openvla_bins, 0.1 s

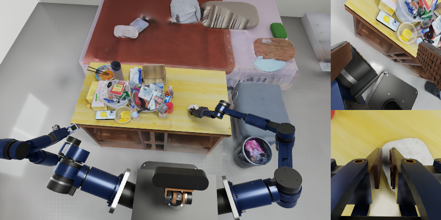R 196 1 1430, -37 -10 92, 82 -50 28, 9. L -474 107 950, 4 -9 100, 84 -53 -8, 75. Camera 1300, 2 -46 -89

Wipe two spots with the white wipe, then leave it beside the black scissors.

136 112 140 128 135 141 0 128 128 128 128 128 128 254
